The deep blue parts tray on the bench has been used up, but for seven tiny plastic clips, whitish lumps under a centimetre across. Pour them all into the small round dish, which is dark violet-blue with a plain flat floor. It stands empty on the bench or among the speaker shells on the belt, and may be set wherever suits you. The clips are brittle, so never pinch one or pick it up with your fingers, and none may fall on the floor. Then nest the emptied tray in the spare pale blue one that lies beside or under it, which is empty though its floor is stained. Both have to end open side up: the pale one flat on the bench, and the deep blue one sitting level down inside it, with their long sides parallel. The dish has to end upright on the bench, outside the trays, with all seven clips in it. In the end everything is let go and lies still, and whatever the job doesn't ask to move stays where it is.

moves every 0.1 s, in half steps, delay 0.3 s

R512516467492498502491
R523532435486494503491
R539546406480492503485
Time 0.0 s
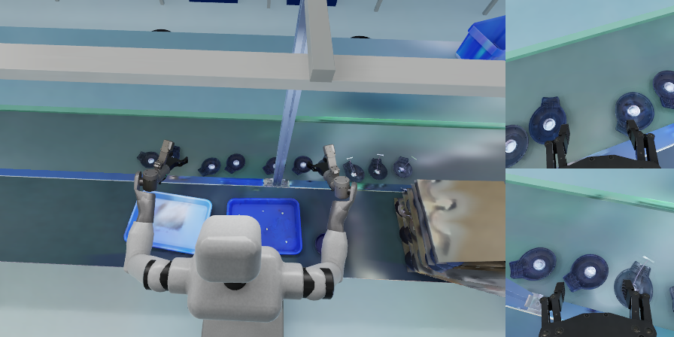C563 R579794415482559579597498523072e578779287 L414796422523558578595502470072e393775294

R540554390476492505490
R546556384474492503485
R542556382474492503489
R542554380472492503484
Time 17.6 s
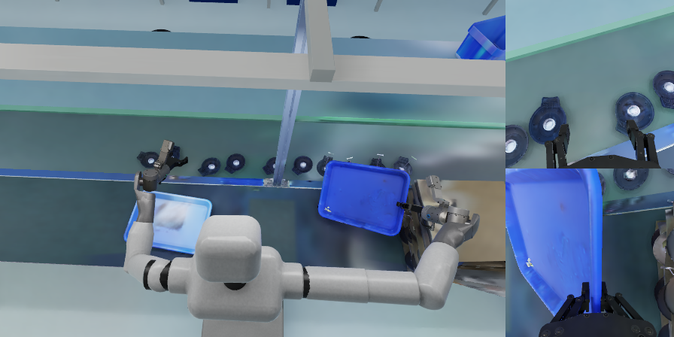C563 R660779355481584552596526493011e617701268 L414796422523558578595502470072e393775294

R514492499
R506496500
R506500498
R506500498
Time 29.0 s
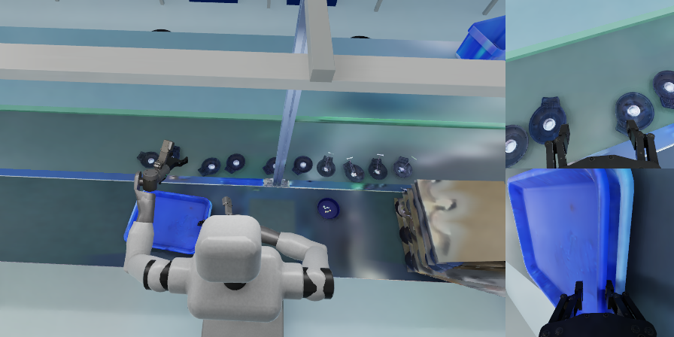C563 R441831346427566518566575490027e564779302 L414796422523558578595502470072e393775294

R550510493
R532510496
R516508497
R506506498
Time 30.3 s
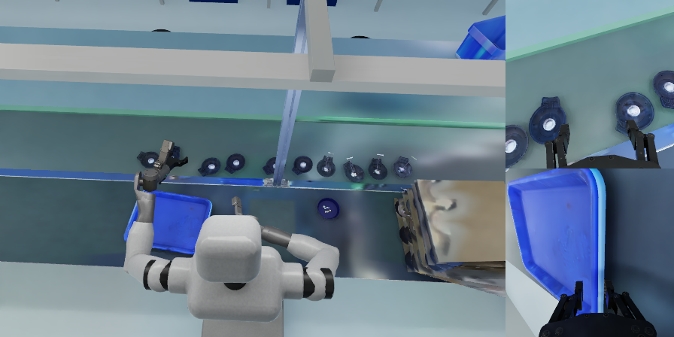C563 R451829345428567519566575490027e573777300 L414796422523558578595502470072e393775294

hold
hold
hold
hold
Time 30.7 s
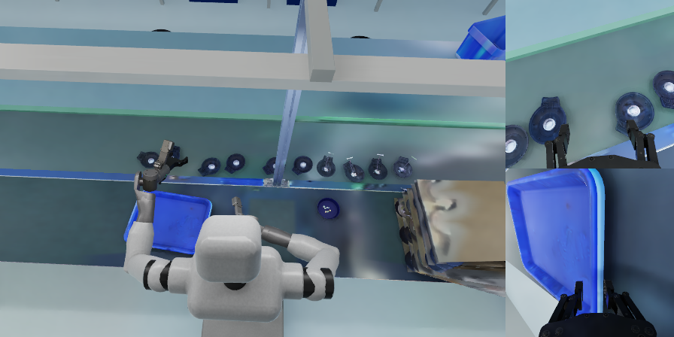C563 R452829345428567519566574490027e573777300 L414796422523558578595502470072e393775294

hold
hold
hold
hold
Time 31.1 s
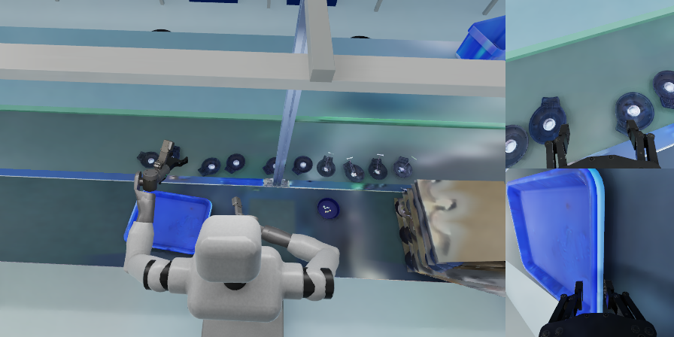C563 R452829345428567519566574490027e573777300 L414796422523558578595502470072e393775294

hold
hold
hold
hold
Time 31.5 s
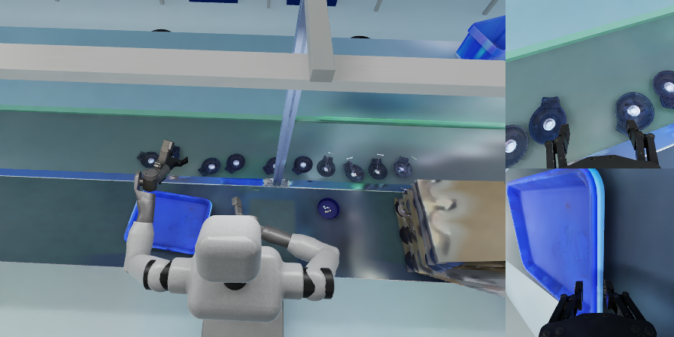C563 R452829345428567519566574490027e573777300 L414796422523558578595502470072e393775294

done
